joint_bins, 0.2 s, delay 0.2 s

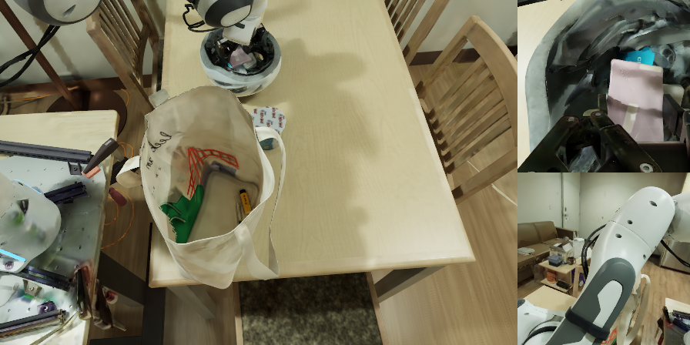R joints 27 45 17 -100 8 144 96, 457 485 98, -17 23 -96, 88 48 -4, 55. Camera 479 -295 852, 2 47 -88, 100 -6 -1

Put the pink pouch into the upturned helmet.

128 128 128 128 128 128 128 44
